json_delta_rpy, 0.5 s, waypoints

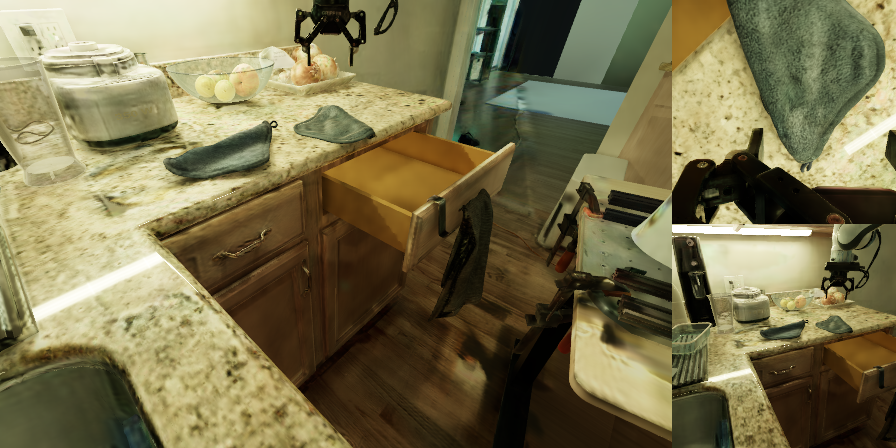R 711 25 133, 6 -5 -100, 78 63 2, 88. Camera 276 675 261, 44 -68 -59, -84 -54 0

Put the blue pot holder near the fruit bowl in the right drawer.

{"arm": {"position": {"x": 49.9, "y": -56.1, "z": -92.5}, "rotation": {"roll": -0.2, "pitch": 1.1, "yaw": 0.3}}}
